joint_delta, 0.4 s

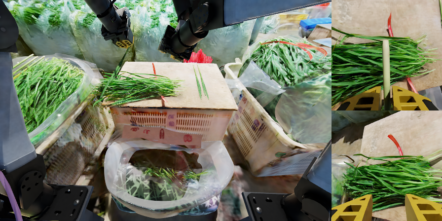R joints 38 104 85 -17 7 43, 429 8 215, 70 40 -59, 7 -87 -50, 29. L joints -13 115 116 -62 10 -14, 470 161 226, 43 -28 -86, -10 -96 27, 7. Camera -73 -1 404, 72 2 -69, 4 -100 0

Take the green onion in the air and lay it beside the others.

R548516564461561542501 L452558575497485413497
